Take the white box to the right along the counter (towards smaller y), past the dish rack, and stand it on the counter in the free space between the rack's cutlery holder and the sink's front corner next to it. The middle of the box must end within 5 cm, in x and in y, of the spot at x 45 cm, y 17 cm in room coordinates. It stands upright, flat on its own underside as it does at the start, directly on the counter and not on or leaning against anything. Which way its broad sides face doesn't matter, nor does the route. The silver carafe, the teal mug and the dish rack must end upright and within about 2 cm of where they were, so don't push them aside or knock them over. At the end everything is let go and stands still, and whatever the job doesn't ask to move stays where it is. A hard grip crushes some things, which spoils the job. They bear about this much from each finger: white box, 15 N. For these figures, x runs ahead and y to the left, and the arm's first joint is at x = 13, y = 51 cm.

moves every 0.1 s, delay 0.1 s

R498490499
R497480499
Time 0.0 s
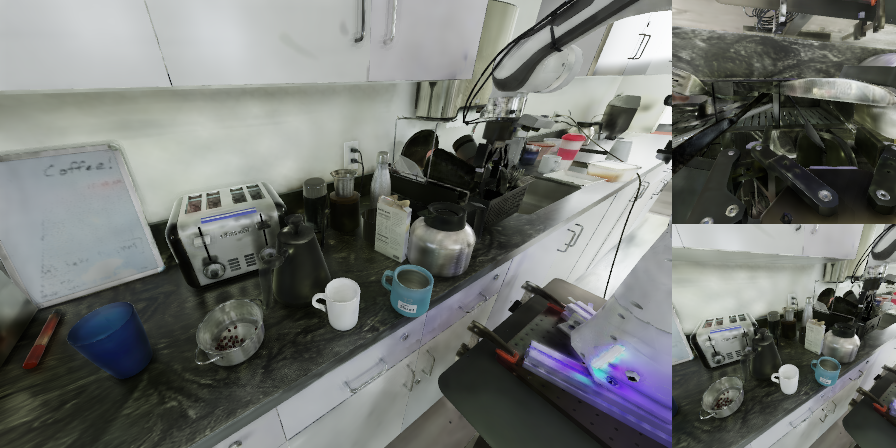C530 R610569421494599486418487444088e645462322

R491461497
R485444494
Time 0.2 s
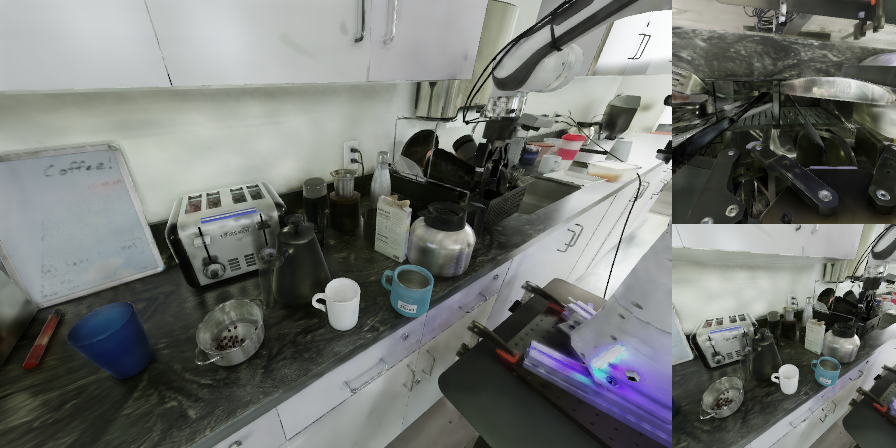C530 R610568421494599486418487444088e645462322

R469438486504500501500
R456440479507500502500
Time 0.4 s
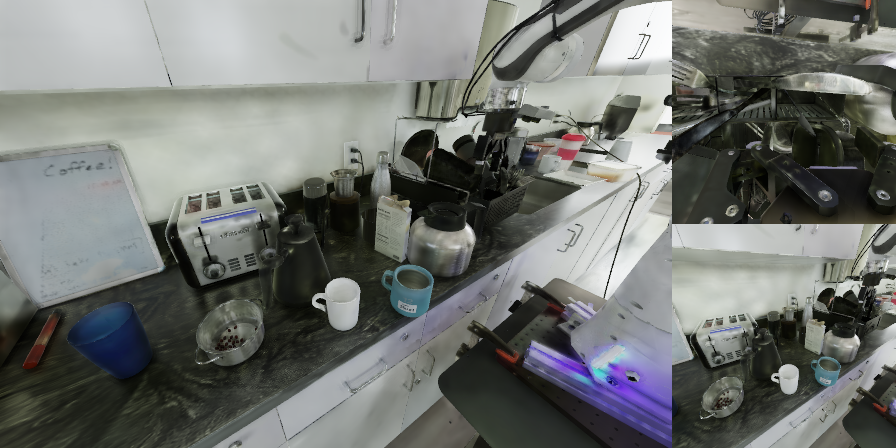C530 R608562421494599486419487443088e645462320

R449458473509500503500
R449474470509500504500
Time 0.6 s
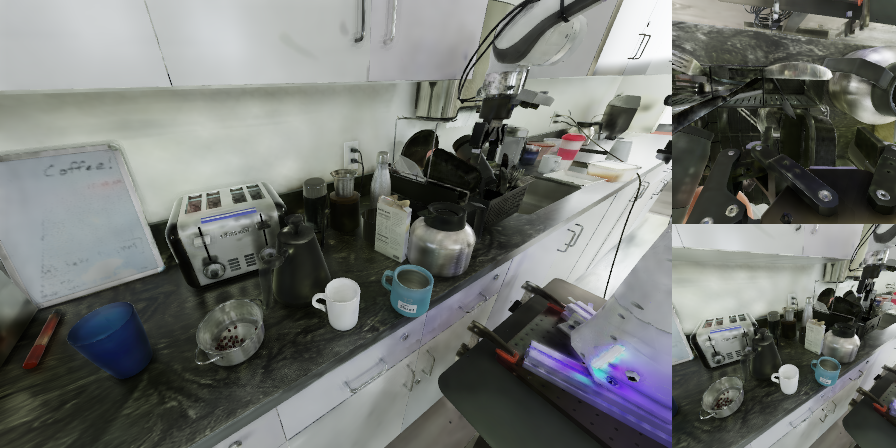C530 R602554420494599489419489442088e646462317

R453487470509501505500
R455496473510501505500
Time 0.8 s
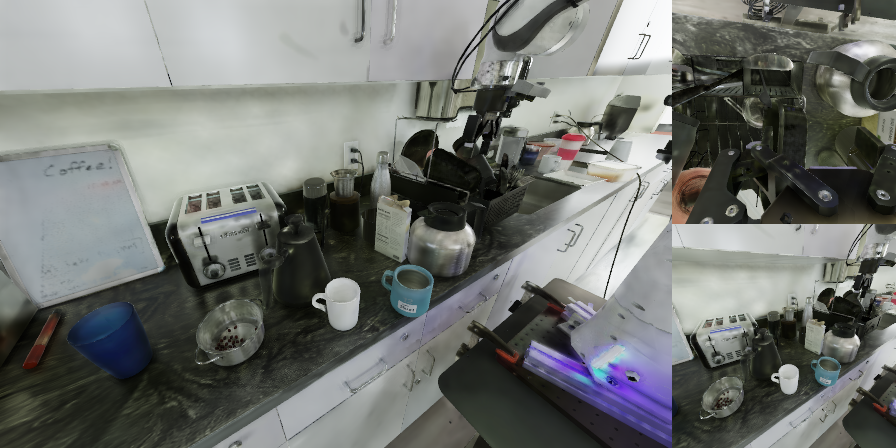C530 R594550416494600494420491440088e648463314

R456500474510501506500
R456500474510501506500
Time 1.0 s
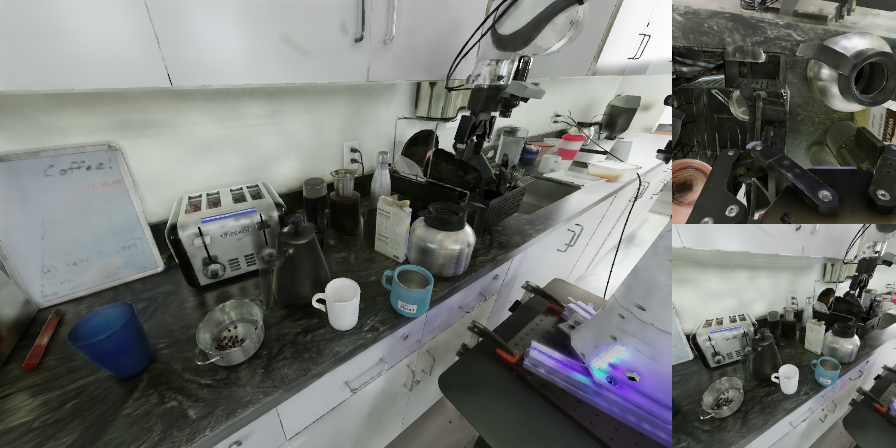C530 R587550414492600498421493439088e649463311

R455499473510501506500
R455498473510502506500
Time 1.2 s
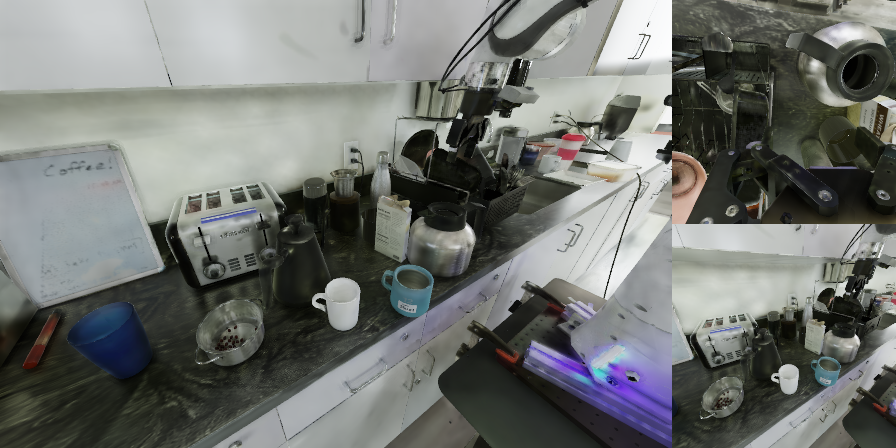C530 R582550412491600501421494438088e649463310

R456498474510501506500
R456498474510501506500
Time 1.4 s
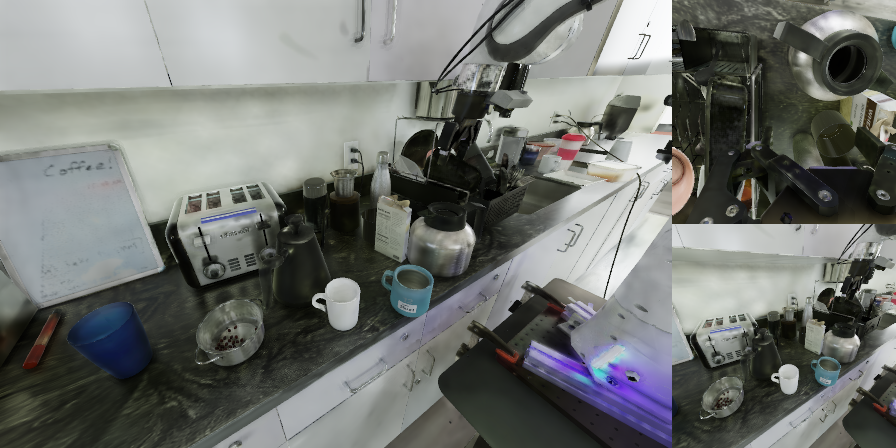C530 R573551408489599507422496438088e649464308

R456498474510501506500
R457497474510501506500
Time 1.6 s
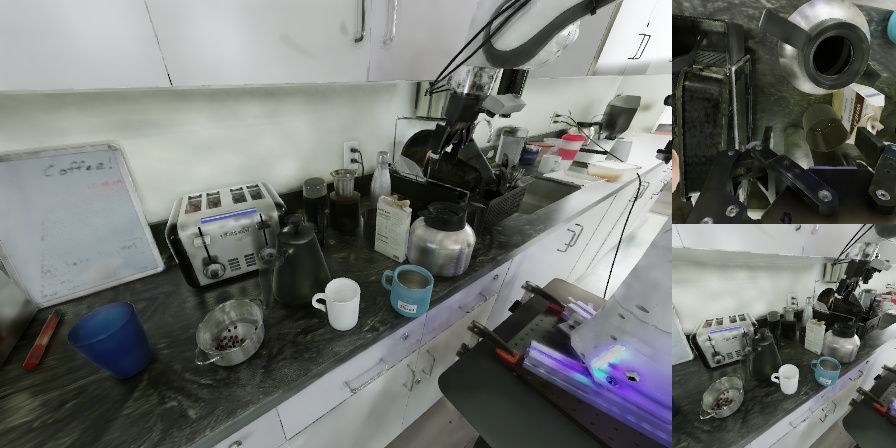C530 R566552405487598512423498437088e649464307

R457499475509501506500
R458501476509501505500
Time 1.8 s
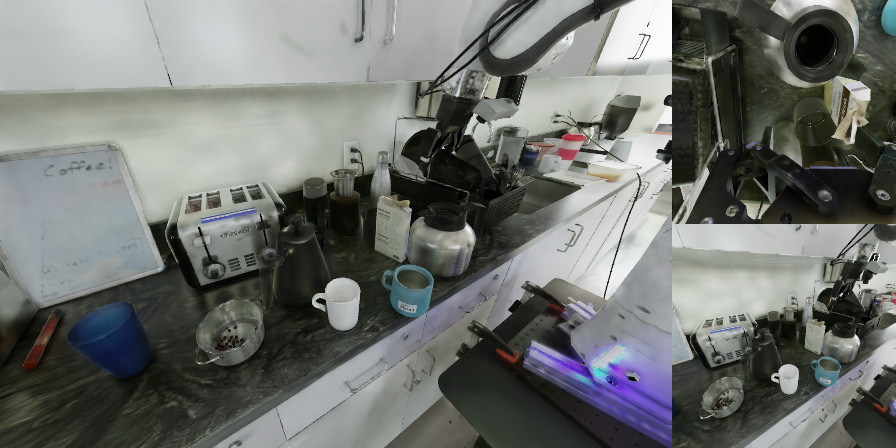C530 R559552402485598516423499436088e649464306

R461502479509501505500
R472501485507502504500
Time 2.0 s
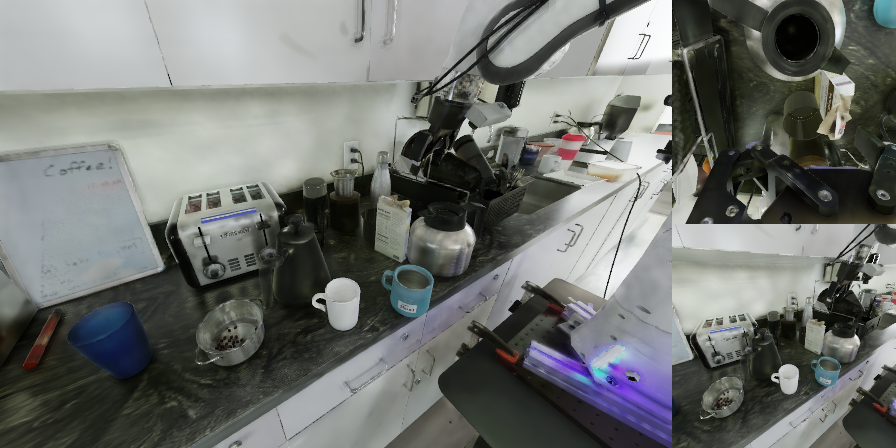C530 R552553399483596520423500436088e648464305

R478506491506501503500
R482510496505501502500
